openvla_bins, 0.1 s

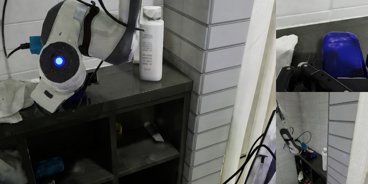R -190 -23 861, -16 9 98, 98 -9 17, 88. Camera 738, 0 -86 -51

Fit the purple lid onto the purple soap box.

130 126 116 128 128 128 255
